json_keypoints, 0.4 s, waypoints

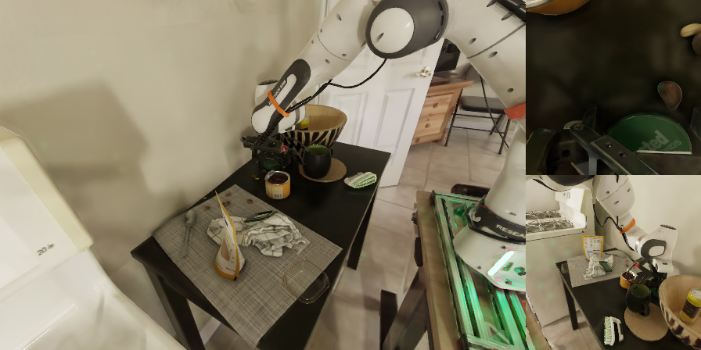R 646 -209 0, 1 -3 -100, 100 0 1, 88. Camera 306 577 549, 36 -75 -55, -91 -40 -5
{"arm": {"points": [644.8, -206.2, 120.4, 592.1, -209.4, -0.1, 700.2, -209.5, 1.1]}}

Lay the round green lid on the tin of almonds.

{"arm": {"points": [649.2, -226.7, 123.4, 594.7, -232.5, 3.7, 703.1, -232.6, 3.4]}}
